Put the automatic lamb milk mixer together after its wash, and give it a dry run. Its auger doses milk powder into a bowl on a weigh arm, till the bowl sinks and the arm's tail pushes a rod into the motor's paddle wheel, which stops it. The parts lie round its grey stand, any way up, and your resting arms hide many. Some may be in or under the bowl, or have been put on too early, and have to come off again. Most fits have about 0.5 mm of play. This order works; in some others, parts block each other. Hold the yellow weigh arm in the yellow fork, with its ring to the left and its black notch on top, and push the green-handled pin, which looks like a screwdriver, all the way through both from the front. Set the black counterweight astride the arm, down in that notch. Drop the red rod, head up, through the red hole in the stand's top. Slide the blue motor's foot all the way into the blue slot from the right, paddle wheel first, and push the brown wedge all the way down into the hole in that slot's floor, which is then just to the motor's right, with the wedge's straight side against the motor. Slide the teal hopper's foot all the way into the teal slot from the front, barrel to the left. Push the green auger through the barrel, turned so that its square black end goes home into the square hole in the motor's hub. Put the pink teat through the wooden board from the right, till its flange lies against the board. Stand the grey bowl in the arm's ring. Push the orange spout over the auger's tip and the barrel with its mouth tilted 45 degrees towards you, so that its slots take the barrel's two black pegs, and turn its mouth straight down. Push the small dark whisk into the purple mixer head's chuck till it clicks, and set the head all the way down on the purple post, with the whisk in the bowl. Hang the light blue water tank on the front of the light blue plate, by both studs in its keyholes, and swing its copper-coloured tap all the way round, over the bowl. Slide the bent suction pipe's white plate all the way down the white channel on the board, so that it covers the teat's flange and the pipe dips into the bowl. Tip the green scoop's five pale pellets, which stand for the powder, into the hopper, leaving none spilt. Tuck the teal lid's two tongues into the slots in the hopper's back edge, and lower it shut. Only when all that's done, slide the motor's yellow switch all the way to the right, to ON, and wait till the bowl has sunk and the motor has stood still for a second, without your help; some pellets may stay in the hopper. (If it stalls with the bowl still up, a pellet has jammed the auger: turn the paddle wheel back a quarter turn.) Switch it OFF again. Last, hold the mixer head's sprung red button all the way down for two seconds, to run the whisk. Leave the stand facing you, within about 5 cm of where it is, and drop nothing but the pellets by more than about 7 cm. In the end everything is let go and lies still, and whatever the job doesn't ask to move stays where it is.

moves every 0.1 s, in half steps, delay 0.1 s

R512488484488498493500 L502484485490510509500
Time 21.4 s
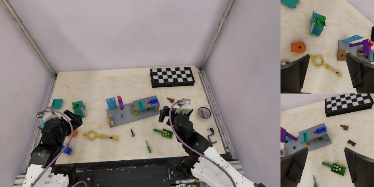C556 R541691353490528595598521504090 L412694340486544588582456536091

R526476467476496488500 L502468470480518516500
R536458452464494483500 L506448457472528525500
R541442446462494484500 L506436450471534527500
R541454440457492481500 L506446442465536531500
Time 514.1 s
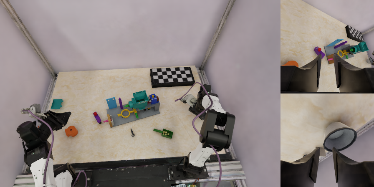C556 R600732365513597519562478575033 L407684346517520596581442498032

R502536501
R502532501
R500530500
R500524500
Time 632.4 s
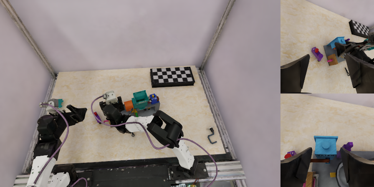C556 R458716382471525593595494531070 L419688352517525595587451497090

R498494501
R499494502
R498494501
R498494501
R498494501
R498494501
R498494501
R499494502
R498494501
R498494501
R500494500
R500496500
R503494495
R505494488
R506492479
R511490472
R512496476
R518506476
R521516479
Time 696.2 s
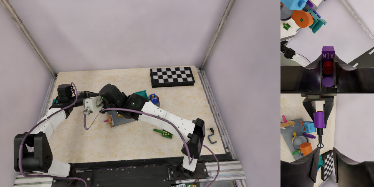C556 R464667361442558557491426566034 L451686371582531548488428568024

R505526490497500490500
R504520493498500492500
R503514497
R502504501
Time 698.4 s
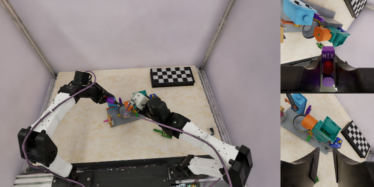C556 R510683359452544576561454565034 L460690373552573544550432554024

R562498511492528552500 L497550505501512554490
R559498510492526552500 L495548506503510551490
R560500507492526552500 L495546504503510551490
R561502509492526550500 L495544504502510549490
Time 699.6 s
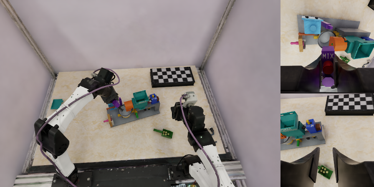C556 R551693360478533592597516518034 L465695373513588546586466539024

R499492504500496523500 L490536507502508543490
R478486504504488513500 L490534509502508543490
R477486507504488507500 L491534511502508543490
R483486507506490505500 L491534511503508545490
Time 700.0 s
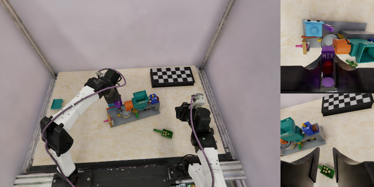C556 R555694359480532593596527512034 L466697374503588548591478535024

R486486508505492503500 L491536513503508545490
R490488507505492503500 L494542521502506541490
R493490506504496501500 L496546528500504535490
R497490503 L492548536500502527490
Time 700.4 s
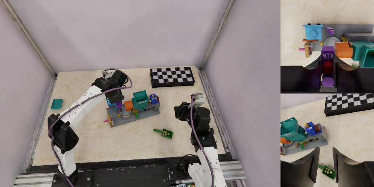C556 R553693360476531592595529515034 L467699376493586550594489531024

R501492502 L488548537499500523490
R502494501 L487538527497500520490
L486530531501500516490
L486528531500500515490
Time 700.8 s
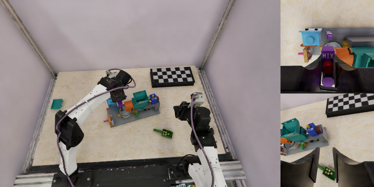C556 R553692360475529592594529516034 L469703380489586550595494531024

L485528525500500515490
L489532526500500515490
L488536524500500515490
L491534526500500513490
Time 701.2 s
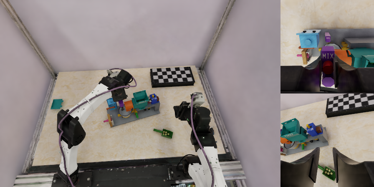C556 R553692360475529592594529516034 L470704381489586550595495530024

L493534527501500512490
L495532526501500512490
L495530524501500512490
L492526521501500512490
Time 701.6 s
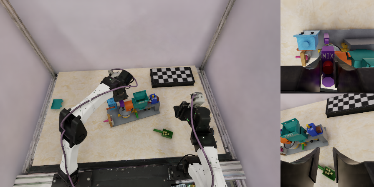C556 R553692360475529592594529516034 L470706382489586549595495530024

L489524520501500512490
L488520516501500512490
L488520516501498512490
L488520516501498512490
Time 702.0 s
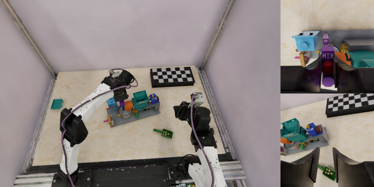C556 R553692360475529592594529516034 L471707383489586549595496529024

L489520514501498510490
L490516509500500508490
L491514505500500506490
L493514504
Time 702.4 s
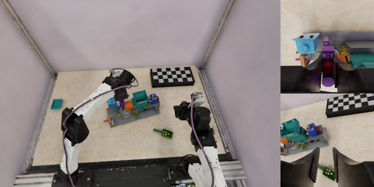C556 R553692360475529592594529516034 L470708384487585550596498529024

L492514502
L492514502
L494514500
L494514500
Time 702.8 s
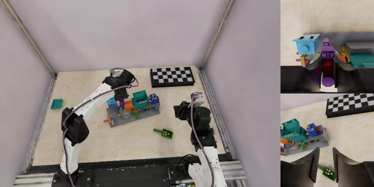C556 R553692360475529592594529516034 L470707385486585551596498529024

L490514503499496504490
L485514505499496504490
L483514505500494506490
L481514506500494506490
L482514503497494505490
L484514503497496505490
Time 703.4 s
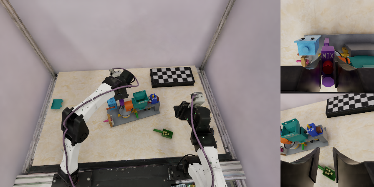C556 R553692360475529592594529516034 L470707385485584552596499530024

L485516500497496503490
L487514500497496503490
L487514500497496503490
L489514497495496504490
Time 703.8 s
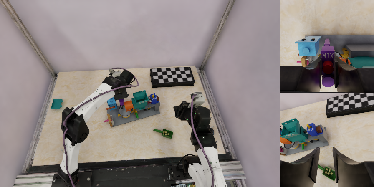C556 R553692360475529592594529516034 L469708386483584552595500530024

L496504493
L505488488
L503488489
L503488489
L505488488
L508488485499502496490
L508488485
L508486485498502494490
L508486483498502494490
L509486483498504494490
L511484480498504492490
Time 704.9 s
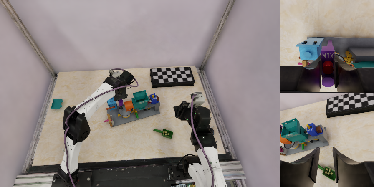C556 R553692360475529592594529516034 L467711387480584551595503532024

L513482482498506492490
L515484481500506492490
L518486482500506492490
L516486485500506492490
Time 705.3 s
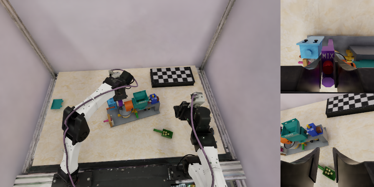C556 R553692360475529592594529516034 L467711385481585550595503532024

L518486489502506491490
L518486491502506493490
L518486491502506493490
L519486492502506493490
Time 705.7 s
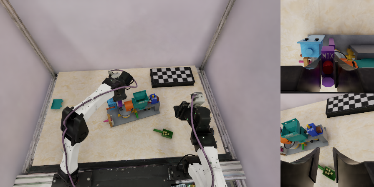C556 R553692360475529592594529516034 L467711385482585549595502531024

L519486494502504493490
L515486495503504495490
L509486502
L502488506
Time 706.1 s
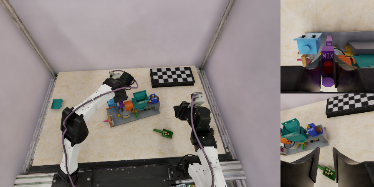C556 R553692360475529592594529516034 L469710383485586549596501529024

L498490507
L498494507
L498496507
L498498507
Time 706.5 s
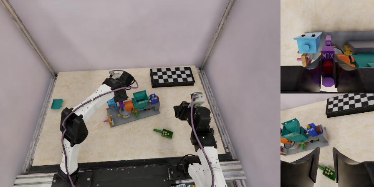C556 R553692360475529592594529516034 L469709383485586550596500529024

L498498507
L498498507
L497498505
L497498505
L497498505
L497498505
L499498502
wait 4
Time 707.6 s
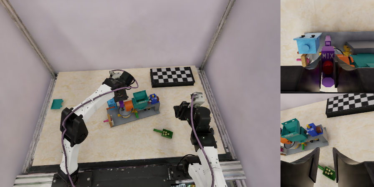C556 R553692360475529592594529516034 L469709383485585550596499529024

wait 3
L500504500
L500506500
L500506500
L500508500
L500510500
L500510500
L500512500
L499514498
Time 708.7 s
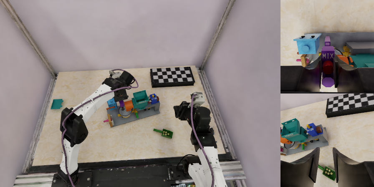C556 R553692360475529592594529516034 L469709384486585551596499529024

L499516496
L499518496
L496520495
L496520495
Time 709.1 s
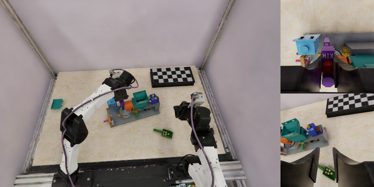C556 R553692360475529592594529516034 L470708384486584552596498529024

L496524493
L496528493
L496532493
L496534493
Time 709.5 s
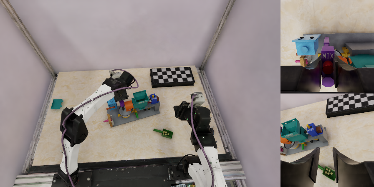C556 R553692360475529592594529516034 L470710384486584552596498529024

L496534493
L496534493
L500500500500500500490
hold
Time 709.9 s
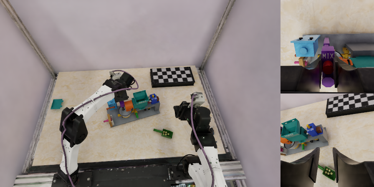C556 R553692360475529592594529516034 L470711385486584552596498529024

hold
L498506499
L499510496
L495508497
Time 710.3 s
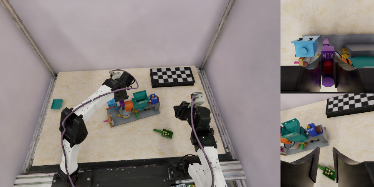C556 R553692360475529592594529516034 L470710385486584553596497529024

L491508496495500504490
L489508497493500506490
L489510497490500509490
L491512496492500507490
L491522496492500507490
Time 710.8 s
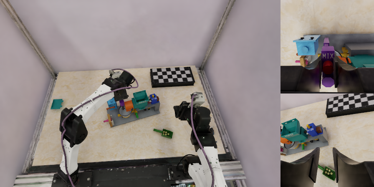C556 R553692360475529592594529516034 L470708385486584553596497529024

L490530495492500507490
L490530495492500507490
L490532495492500507490
L491532496492500507490
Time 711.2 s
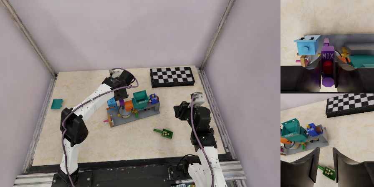C556 R553692360475529592594529516034 L470708385486584553596498529024

L491526496493500506490
L493520496
L494514495
L494512495
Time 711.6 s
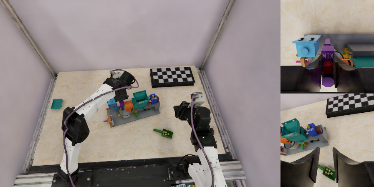C556 R553692360475529592594529516034 L469711385484585551595500530024

L494514495
L495514497
L497514497
L498514499
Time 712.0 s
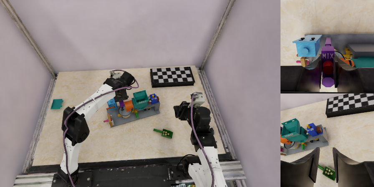C556 R553692360475529592594529516034 L469711385483585550595501530024

L498516499
L499514498
L499514496
L499512496
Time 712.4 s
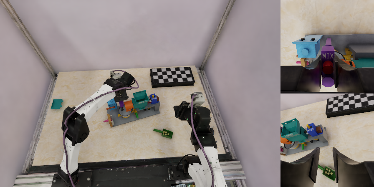C556 R553692360475529592594529516034 L469712385483585550595501530024

L501512496
L501510496
L501508496
L501508496
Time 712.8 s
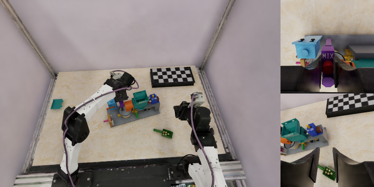C556 R553692360475529592594529516034 L469713385483585551595501530024

L498504494
L498502494
L498500494
L498498494
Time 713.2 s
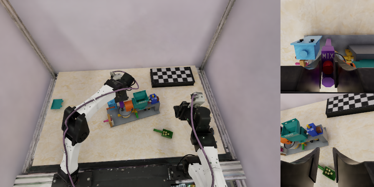C556 R553692360475529592594529516034 L469714385483585551595502530024

L500498494
L498498494
L498498494
L498498494
L498498494
L498498494
L499498496
L499498496
L499498496
L501498496
L501498498
L501496498
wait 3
L501500498
L501504498
L499506498
L499508498
L499510498
L501512498
L501514498
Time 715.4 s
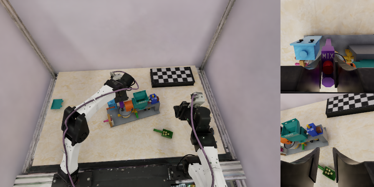C556 R553692360475529592594529516034 L469714385483585551595501530024

L499514498
L499516498
L499518498
L499522498
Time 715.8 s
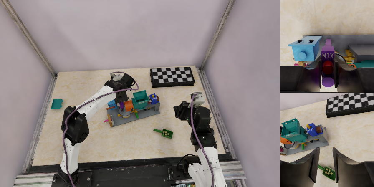C556 R553692360475529592594529516034 L469716385483585550595501530024

L498524499
L498518499
L499516498
L499516498
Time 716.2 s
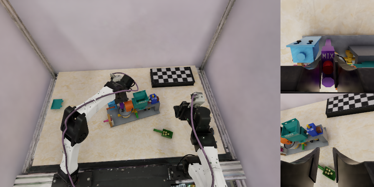C556 R553692360475529592594529516034 L469717385484584551595500530024

L499516498
L498516499
L499516498
L498516499
L500500500500500500490
hold
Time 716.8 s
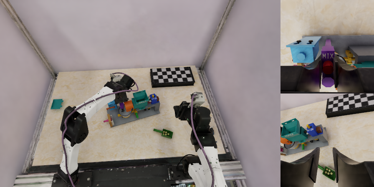C556 R553692360475529592594529516034 L469717385484584551595500530024

L500498500
hold
L499498502500500500514
L497498505500498500512
L497498505500498500511
L504498507
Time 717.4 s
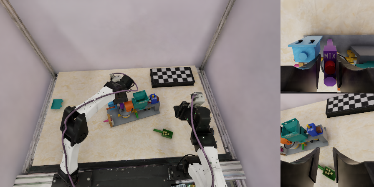C556 R553692360475529592594529516034 L468717385483585550595501530035

L503496510
L505496509
L505496509
L505496509
L505496509
L505496509
L505496509
L505496509
L504498507
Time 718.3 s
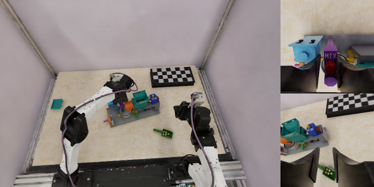C556 R553692360475529592594529516034 L467717384483585550595501530035

L505498509
L505498509
L505498509
L504498507
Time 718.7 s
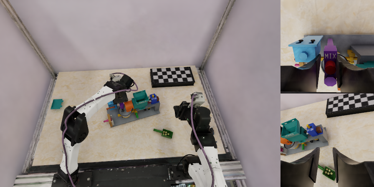C556 R553692360475529592594529516034 L468717385483585549595502530035

L502496508
L502496506
L502496506
L504496505
L502496506
L502498506
L499498504
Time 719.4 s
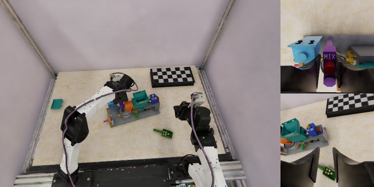C556 R553692360475529592594529516034 L468717385483585550595501530035

hold
hold
hold
hold
